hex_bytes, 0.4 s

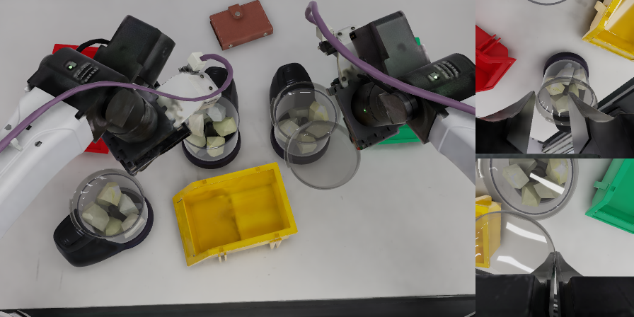R 170 708 312, -19 92 35, 89 1 45, 3. L -146 699 280, 14 97 20, 58 8 -81, 40. Camera 868, 0 93 36, 100 0 0

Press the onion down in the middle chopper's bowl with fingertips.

AE945798B80084B863FFF3C87416F2A28A611DA878
